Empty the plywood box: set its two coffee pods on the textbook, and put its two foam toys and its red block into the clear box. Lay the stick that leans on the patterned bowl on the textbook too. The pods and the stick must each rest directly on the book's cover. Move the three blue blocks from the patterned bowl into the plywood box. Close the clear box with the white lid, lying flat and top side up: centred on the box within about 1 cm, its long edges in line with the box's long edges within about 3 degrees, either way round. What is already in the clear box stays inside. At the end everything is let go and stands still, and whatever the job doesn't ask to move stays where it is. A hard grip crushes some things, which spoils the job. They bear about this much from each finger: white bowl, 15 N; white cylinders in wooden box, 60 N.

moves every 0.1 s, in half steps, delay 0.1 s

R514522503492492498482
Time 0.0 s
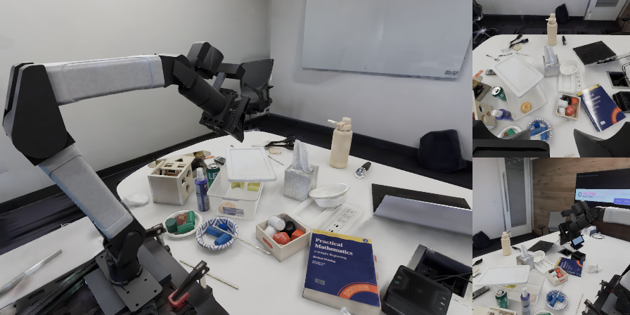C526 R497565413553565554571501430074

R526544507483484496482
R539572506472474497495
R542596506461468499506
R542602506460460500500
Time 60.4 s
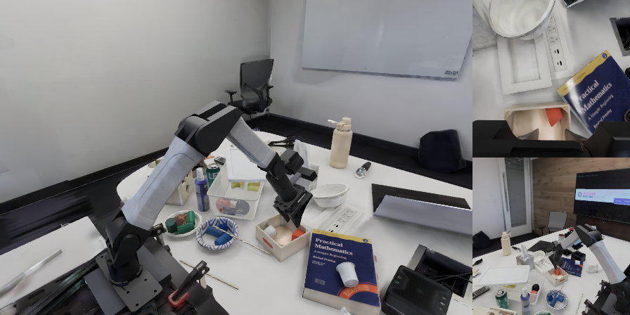C526 R544646415549586510549482415045

R502542496496506498500
R510534501498504494500
R515530505500504493500
R512522504500502493500
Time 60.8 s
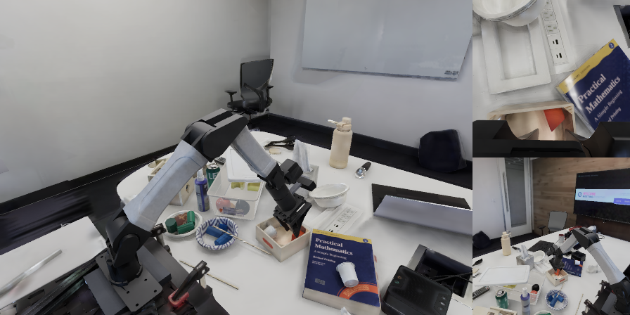C526 R544655413549587506547480414045

R516516506502502492500
R518508510504502491500
R517510508504502491500
R514510507502502492500
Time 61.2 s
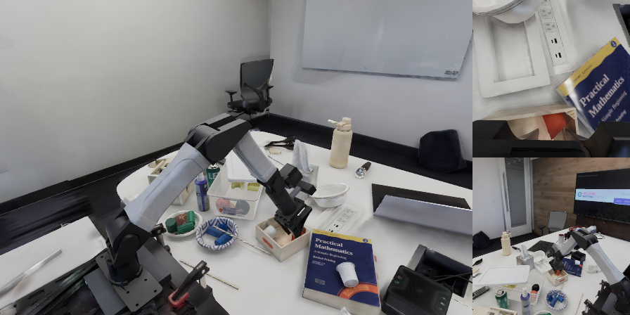C526 R545658413552585506545479413045

R514510507502502492500
R517508508502502492500
R515504509503502493500
R510504508503500493500
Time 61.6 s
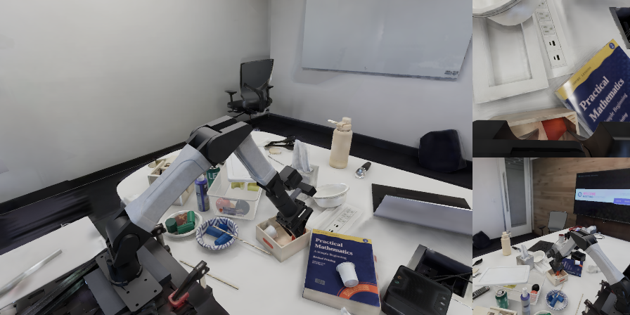C526 R547659413555583505543477413045

R508504509
R504504507
R500504504
R502504506
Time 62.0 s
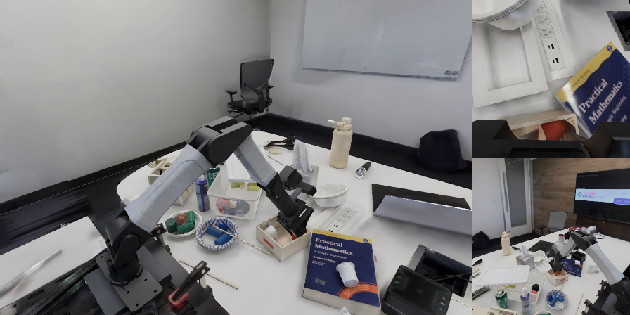C526 R548659414557582506542477412045

R500504504
R498504504
R498504504
R497504502
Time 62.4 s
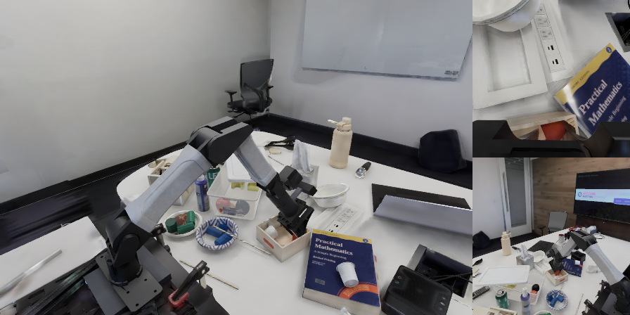C526 R549659414558582506542477412045

R498504501
R498504501
R498504501
R498504501
R498504501
R498504501501500502493
R498504501499500503493
R498502501499500503487
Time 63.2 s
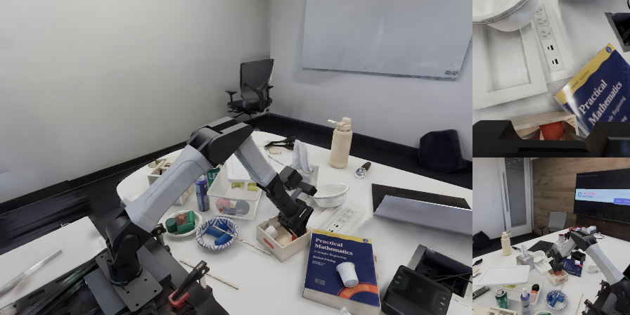C526 R549660414558581506542477412039

R498502501501500502487
R500500500501500502487
R498500501501500502487
R498500501498500501493
